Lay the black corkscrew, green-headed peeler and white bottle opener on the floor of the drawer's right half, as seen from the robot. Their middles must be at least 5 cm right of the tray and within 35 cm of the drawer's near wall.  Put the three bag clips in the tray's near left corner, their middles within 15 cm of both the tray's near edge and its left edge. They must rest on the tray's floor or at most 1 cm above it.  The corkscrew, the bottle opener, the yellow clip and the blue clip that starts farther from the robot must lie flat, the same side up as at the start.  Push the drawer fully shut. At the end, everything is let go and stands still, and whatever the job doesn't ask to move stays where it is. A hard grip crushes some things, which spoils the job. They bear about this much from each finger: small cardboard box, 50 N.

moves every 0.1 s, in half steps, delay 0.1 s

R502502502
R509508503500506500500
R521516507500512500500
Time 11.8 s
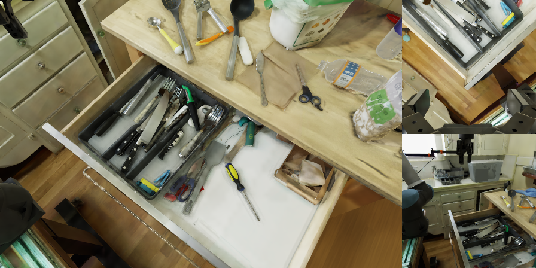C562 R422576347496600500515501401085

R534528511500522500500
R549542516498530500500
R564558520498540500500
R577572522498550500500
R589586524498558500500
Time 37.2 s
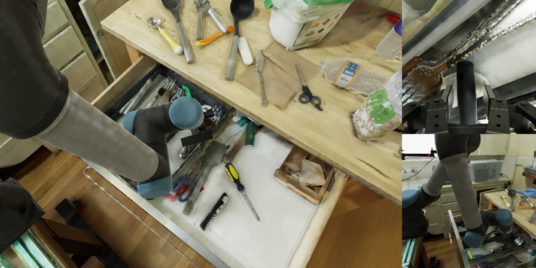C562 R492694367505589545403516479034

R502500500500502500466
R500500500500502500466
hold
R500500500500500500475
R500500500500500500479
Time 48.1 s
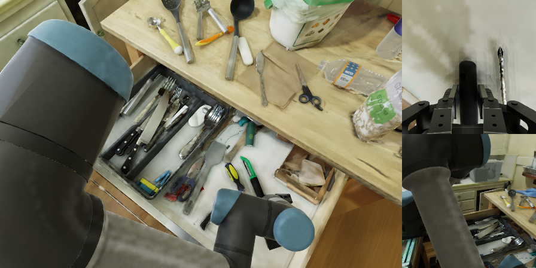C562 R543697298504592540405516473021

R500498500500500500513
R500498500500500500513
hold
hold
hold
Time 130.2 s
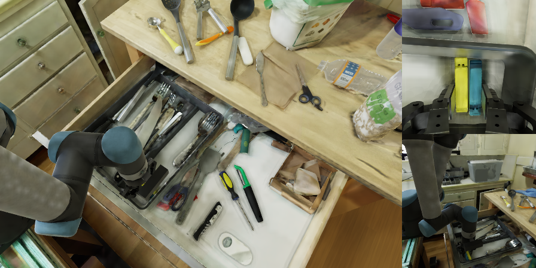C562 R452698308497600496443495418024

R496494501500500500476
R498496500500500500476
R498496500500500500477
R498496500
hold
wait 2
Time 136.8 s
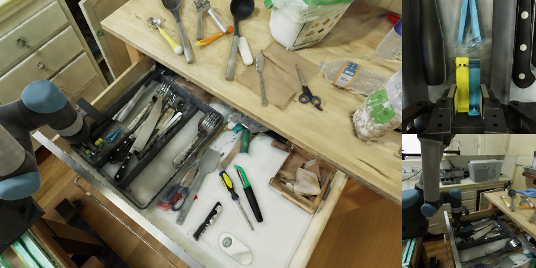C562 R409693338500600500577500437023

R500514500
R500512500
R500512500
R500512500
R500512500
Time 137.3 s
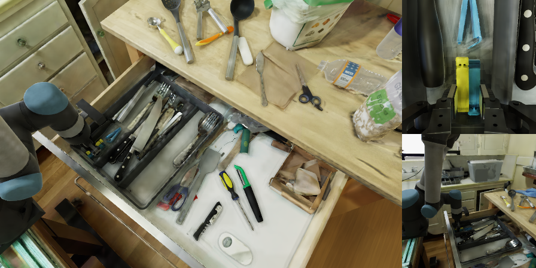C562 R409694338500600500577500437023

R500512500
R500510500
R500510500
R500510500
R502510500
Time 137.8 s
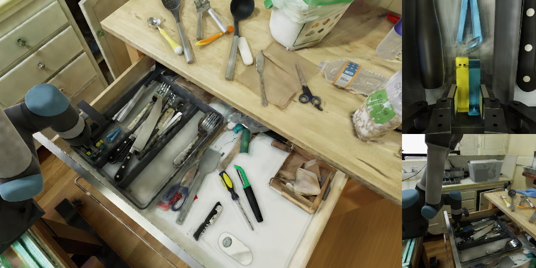C562 R408696338500600500577500437023

R502510500
R502510500
R502508500
R500506500
R500504500
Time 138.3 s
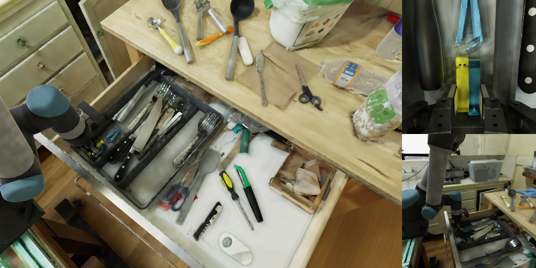C562 R408697338500600500577500437023

hold
hold
hold
hold
hold
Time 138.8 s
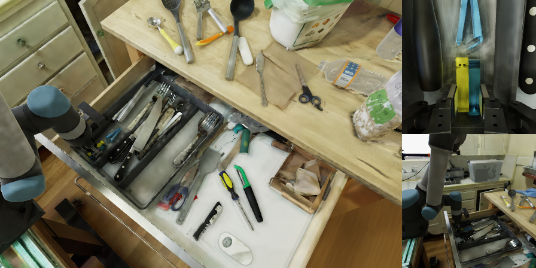C562 R408697338500600500577500437023

R502500500500500500514
R500500500500500500506
R500500500500500500506
R500500500500500500506
R500500500500500500505
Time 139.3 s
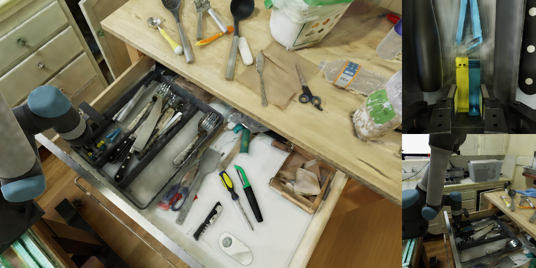C562 R409697338500600500577500437033

hold
hold
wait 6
R500458500
R500418500
R500378500
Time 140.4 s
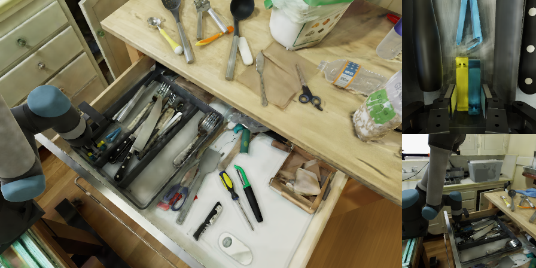C562 R409695338500600500577500437029

R500352500
R498338498
R496330499
R496326499
R495324497
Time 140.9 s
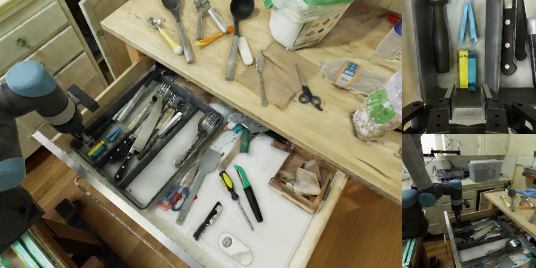C562 R409673339500600500577500437029

R495364497
R495406497
R496444499
R498472498
R498486500
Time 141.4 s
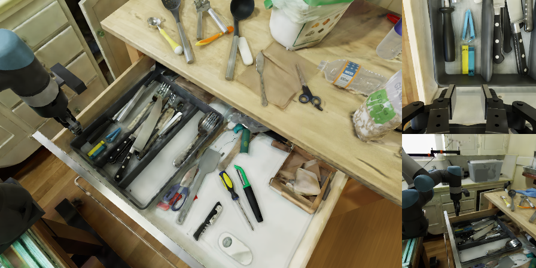C562 R409657338500600500577500436029

R500494500
hold
hold
hold
hold
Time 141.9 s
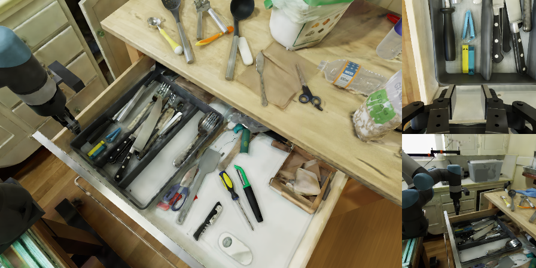C562 R409656338500600500577500437029

hold
R504502499
R511502494502500502500
R522502484
R538504472505498505500
R552504459509498507500
R564506445511498506500
R576506431515498506500
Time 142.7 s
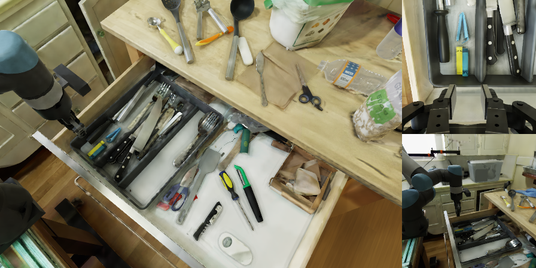C562 R414656335498600502578503437029

R584506417517498505500
R588506405521498503500
R589504390522498500500
R588504378524498496500
R584502369525498492500
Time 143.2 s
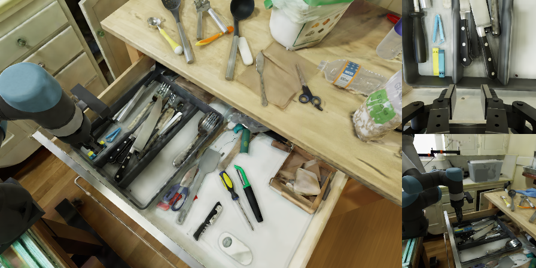C562 R427656321497599512578510439029

R579502361524498486500
R569500355521498482500
R559500353519498479500
R549498354517500477500
R538498358514500475500
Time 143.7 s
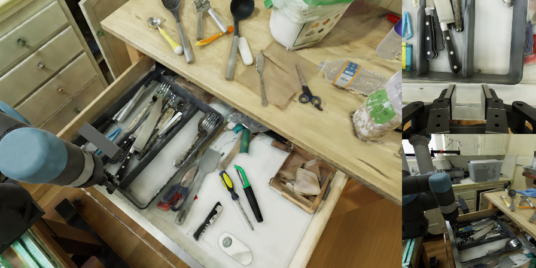C562 R439656300505597523580510441029

R529498366510502476500
R518498377508502476500
R513498394505502479500
R506498414503502481500
R502500439502500486500
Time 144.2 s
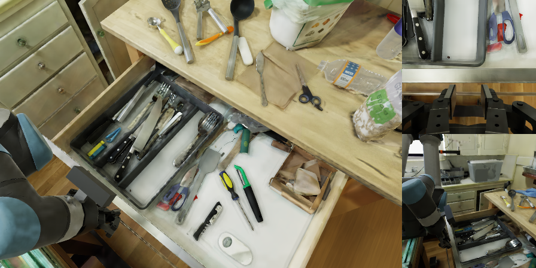C562 R443656281516595527580503441029

R500500462503500491500
R499500480
R499500492
hold
hold
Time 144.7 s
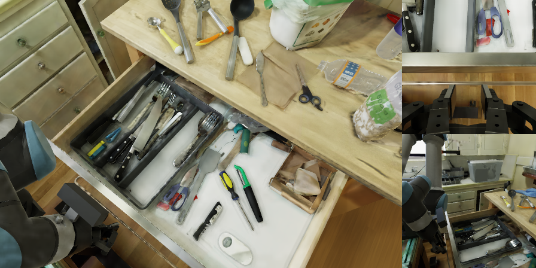C562 R443656276520594528581500441029

hold
hold
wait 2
R502512502500500498500
R503524504502500498500
R505536503503500495500
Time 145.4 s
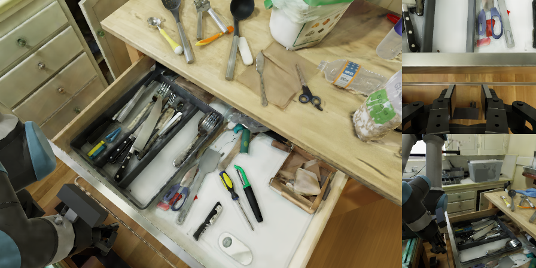C562 R443656277520594528580500441029

R503544506505500495500
R503548508505500495500
R503550508507500495500
R503552508507500495500
R503546508506500497500
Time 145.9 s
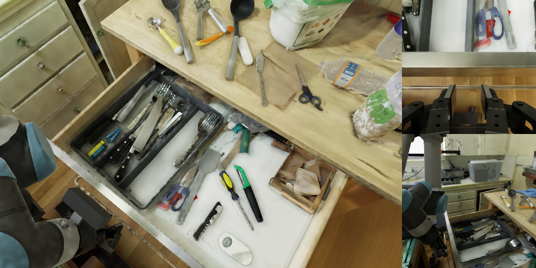C562 R444663277523592531580500441029

R509540515505500495500
R514532522507500495500
R519528529507500495500
R522526535509500494500
R523526539509500494500
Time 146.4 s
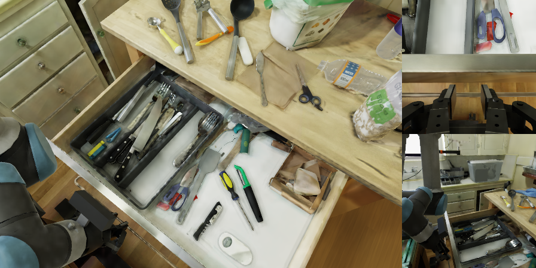C562 R446668279525591534580500440029

R525524541509500494500
R522522537507500495500
R500500500500500500500
hold
R495496495
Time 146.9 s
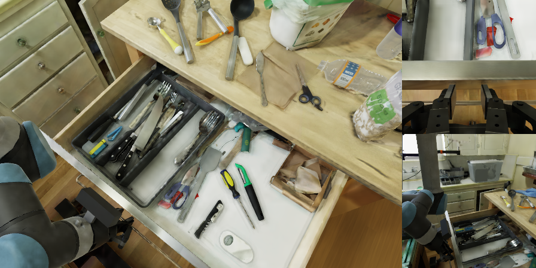C562 R448669282527589536580500440029

R493496495
R495498497
hold
hold
hold
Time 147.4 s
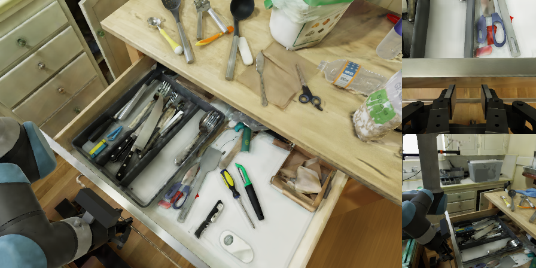C562 R447669281526590536580500440029

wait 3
R503500506
R508502511502500500500
R513502520504500497500
R521504529506500497500
R526504536507500495500
R529504540509500494500
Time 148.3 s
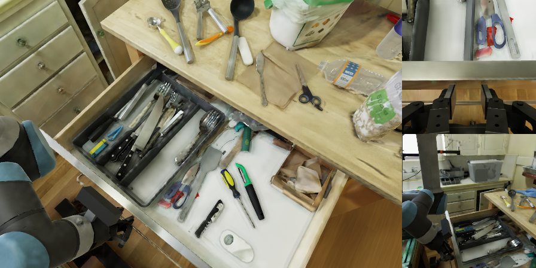C562 R449669283527589536580500440029

R529504544509500494500
R525504539507500495500
R527504540507500495500
R527504540507500495500
R527504542509500494500
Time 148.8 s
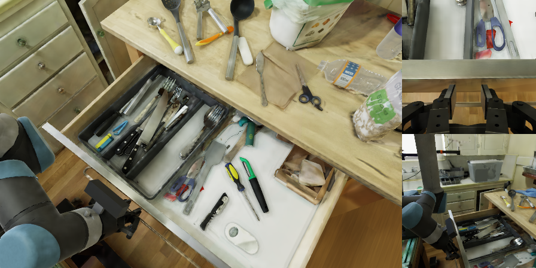C562 R453670288529587539580500440029

R529504544509498494500
R527504544509498494500
R529504544509498494500
R529504544509500494500
R530504546509500494500
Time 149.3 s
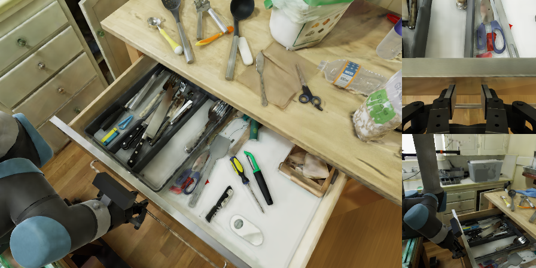C562 R457670294531585542580500440029

R532504545509500494500
R532504545509500494500
R529504544507500495500
R529504544507500495500
R529504544507500495500
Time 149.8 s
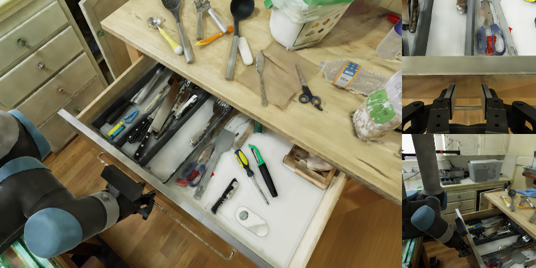C562 R461671300534582545580500440029

R531504543509498494500
R532504545509498494500
R532504545509498494500
R532504545509500492500
R532504545509500492500
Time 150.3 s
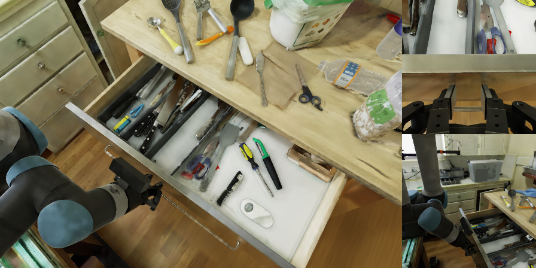C562 R465672306536580549580500440029

R530504546509500492500
R530504546509500494500
R530504546509498494500
R530504546509498494500
R529504544507498495500
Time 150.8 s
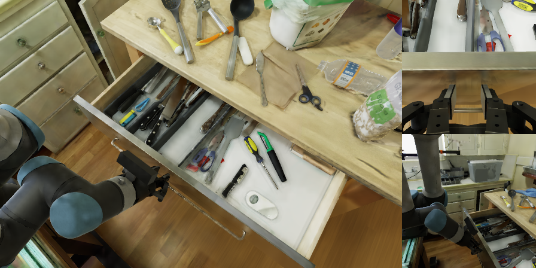C562 R470672312539576552580500440029

R529504544507500495500
R529506544507500495500
R530506546509500494500
R530506546509500494500
R530504546509498494500
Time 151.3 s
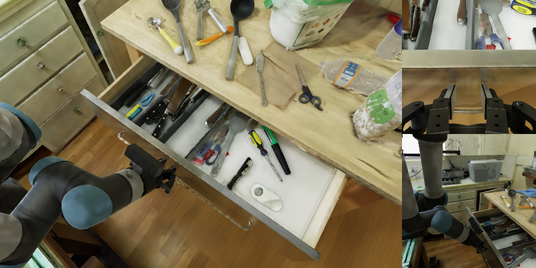C562 R474673318541573554580500440029

R530504546509498494500
R530504546509498494500
R530504546509498494500
R530506546509500494500
R530506546509500494500
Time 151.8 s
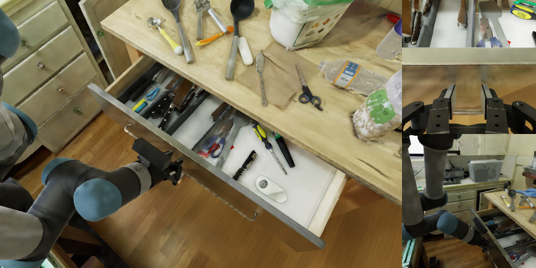C562 R479673324543570557580500440029

R530506546509500494500
R527506544507498495500
R527504544507498495500
R527504544507498495500
R528504546509498494500
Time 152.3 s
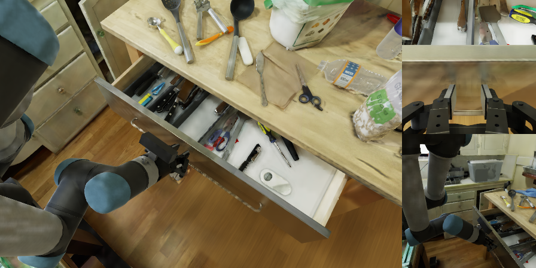C562 R483674330545567560580500440029

R528504546509500494500
R528506546509500494500
R527506544509500494500
R527506544509498494500
R527506544509498494500
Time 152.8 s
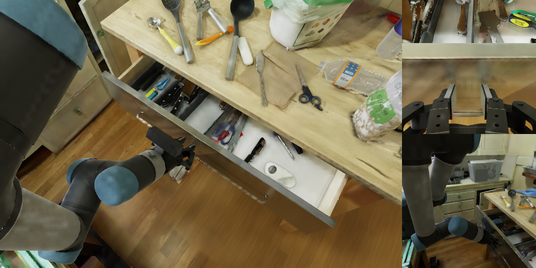C562 R488675336547563562580500440029

R528506546509498494500
R528506546509498494500
R528504546507498495500
R528504546507498495500
R520504537506500497500
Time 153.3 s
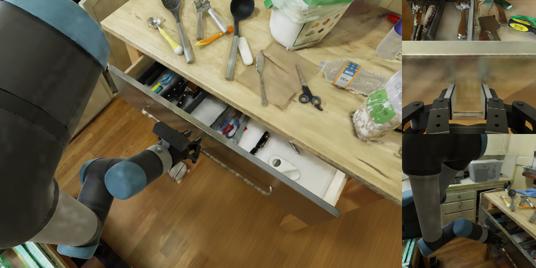C562 R492675342548559565580500440029

R520504537506500497500
R520506537506500497500
R523506541506500497500
R525506542508498497500
R526506544508498497500
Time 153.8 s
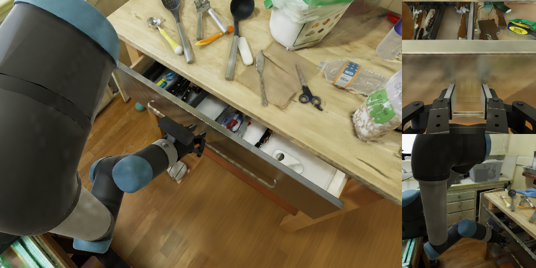C562 R496675347550556566580500440029

R525506542508498497500
R526506544508498497500
R526506544506498497500
R526506544505500495500
R526506544505500495500
